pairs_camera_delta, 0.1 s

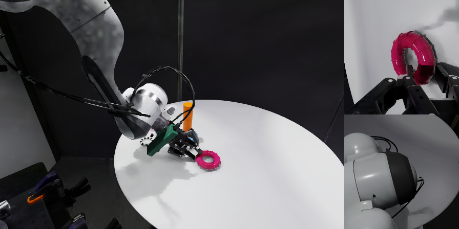R 92 151 695, 75 63 21, -64 61 46, 37. Camera 500, -1 -88 -48

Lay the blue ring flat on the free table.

position x=-27 y=-33 z=-7 rotation rx=-0.5 ry=-0.5 rz=+0.1 grip=-1
